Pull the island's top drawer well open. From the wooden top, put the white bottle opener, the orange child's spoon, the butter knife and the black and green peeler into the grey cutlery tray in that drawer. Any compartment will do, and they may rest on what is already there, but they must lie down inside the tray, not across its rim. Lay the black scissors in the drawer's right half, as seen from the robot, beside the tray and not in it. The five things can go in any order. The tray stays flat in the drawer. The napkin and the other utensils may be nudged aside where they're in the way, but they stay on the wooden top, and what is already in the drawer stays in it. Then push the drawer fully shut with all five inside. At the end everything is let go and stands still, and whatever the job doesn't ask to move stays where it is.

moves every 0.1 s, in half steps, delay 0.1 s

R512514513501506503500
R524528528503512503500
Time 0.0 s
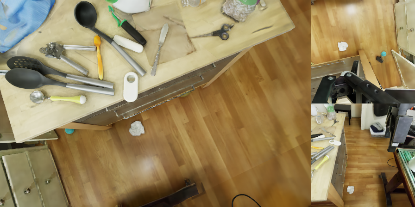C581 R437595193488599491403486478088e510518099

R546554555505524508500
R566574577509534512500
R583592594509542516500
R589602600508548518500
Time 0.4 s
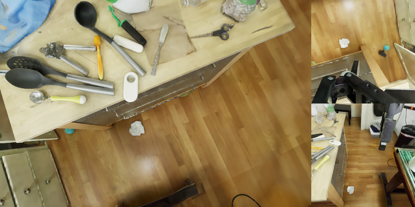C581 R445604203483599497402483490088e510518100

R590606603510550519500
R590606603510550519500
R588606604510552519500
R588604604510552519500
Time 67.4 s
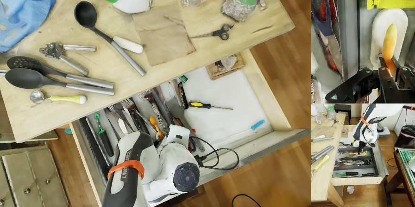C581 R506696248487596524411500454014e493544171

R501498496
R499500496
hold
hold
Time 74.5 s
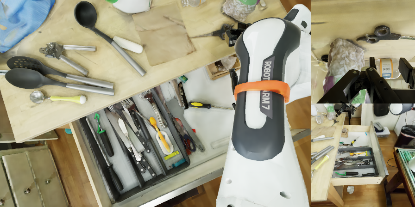C581 R561639336476570567406499467043e525574188

R498558516508494501500
R504560518508496501500
R508556520508498501500
R511544523511500500500
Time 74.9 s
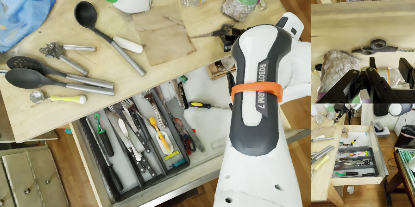C581 R559648335473571566407498464043e525577189

R512534526511500500500
R512524526513500500500
R512518526511502500500
R514510526511502500500
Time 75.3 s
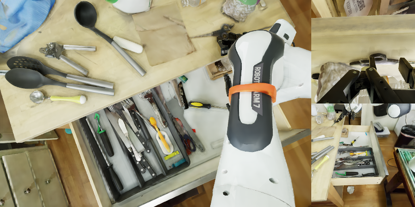C581 R559653335473570566407498464043e526579190

R514506526511502500500
R512502526511502500500
R513502524511502500500
R513502524511502500500
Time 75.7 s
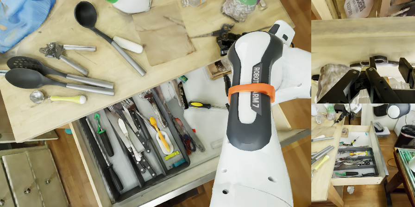C581 R559653335473570566407498464043e526581190

R513502524511502500500
R511500521509500499500
R508496520509500499500
R503494514505500498460
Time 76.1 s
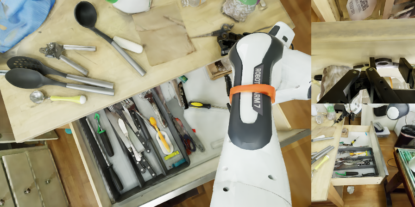C581 R561654337473568568406498465042e527583190

R500494511505500498460
R497494508503500499461
R494494504500498500471
R497494503500500500472
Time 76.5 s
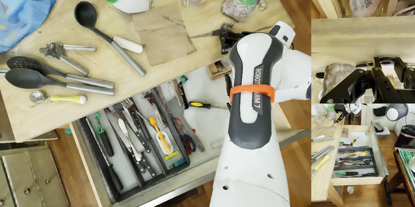C581 R561654338474567569406500465029e527585190

R498496499500500500472
R498496499
R499496497
R499496497
R499496497
R499496497
R499496497
R499474496
R503452492
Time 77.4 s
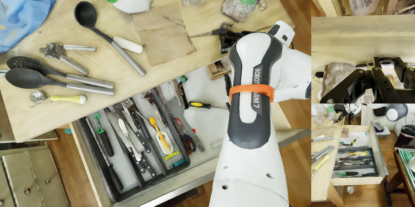C581 R561654338474567570406500465029e527584190

R511436470498502499490
R520432445494504500490
R537444397487512500490
R550456356482516498490
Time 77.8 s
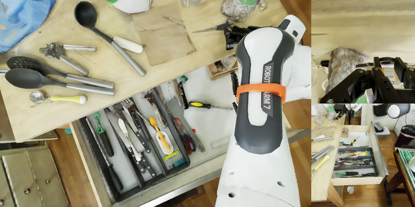C581 R564644336476566571406501467029e527576188

R555470324478522496490
R552478304478524496490
R538506312479522499490
R526534329481518500490
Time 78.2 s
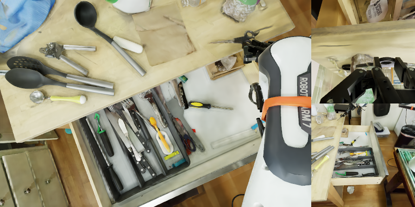C581 R576640317486572568402501478029e524559181

R510584366485512499490
R502626401488508498490
R495658437492504499490
R491676465e529560532
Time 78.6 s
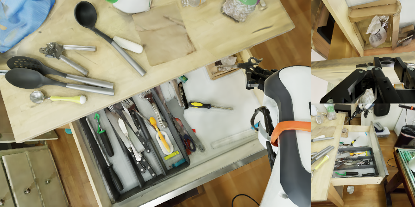C581 R578653301489576564401499483029e524553178

R497684486
R505684498
R514660509
R516638521
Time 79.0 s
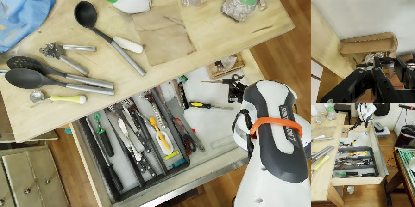C581 R575681297488578562401498483029e527563183

R516604527
R515578529506502496490
R514558526506502496490
R513546524
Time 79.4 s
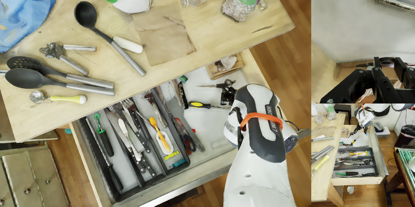C581 R575695298488578562401499483029e530574187

R512534519
R514528516
R514518514
R513512511
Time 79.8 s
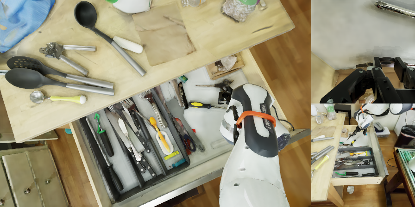C581 R575699300489577562401499483029e530578188

R512506509
R512504507
R511504506
R511506504
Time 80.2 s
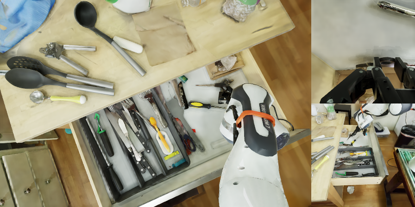C581 R576699300489577563401499484029e531579188

R509506503
R506506502
R503504503
hold
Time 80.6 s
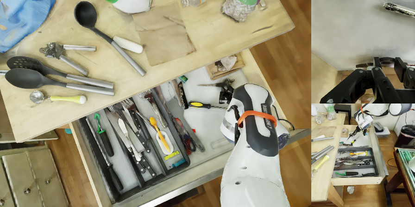C581 R577700301490577563401500484029e531580188

hold
hold
hold
hold
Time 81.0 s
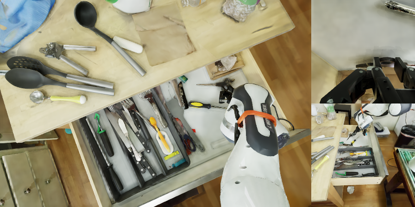C581 R577700301490576564401500484029e531581188

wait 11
R499498497497500501514
R499498497497500501511
R499498497497500501511
R499496497
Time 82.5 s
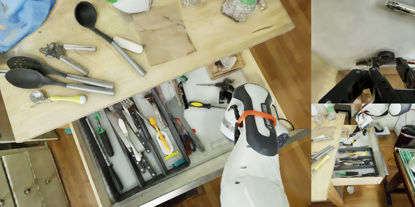C581 R577700301490576564401500484040e531580188

R501476492
R503454486
R505416474
R505386463
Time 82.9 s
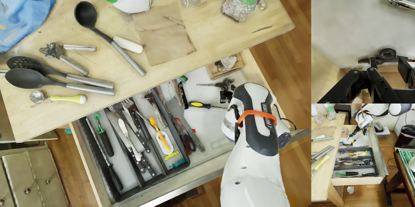C581 R579697301491577563401501485040e531577187

R497368439497496503500
R484362415492494504500
R461376378486492503500
R440392349480490501500
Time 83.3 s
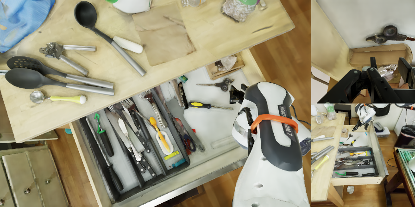C581 R582678295493578562401504484040e528562182

R424406328476488502500
R415412318472488501500
R414414316472488501500
R414412316474488501500
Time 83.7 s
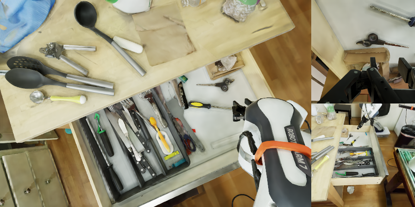C581 R575666274493585552402505478040e522543169

R416414314474488501500
R419418313476488502500
R421428312477488500492
R422438310478488501492
